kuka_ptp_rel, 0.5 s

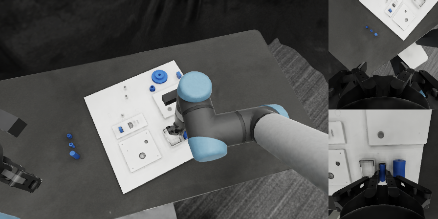R joints -185 -85 135 -141 -90 -16, 401 -152 40, 0 0 -100, 18 -98 0, 14. L joints -205 -117 116 -88 -90 17, 323 247 299, -2 0 -100, -66 -75 1, 85. Camera 161 -8 774, 41 -13 -90, -28 -96 0

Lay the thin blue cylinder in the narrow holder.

R: PTP_REL {A1 0.01, A2 0.11, A3 -0.07, A4 0.00, A5 -0.01, A6 0.01}
R: GRIP(25.9)
L: GRIP(84.6)
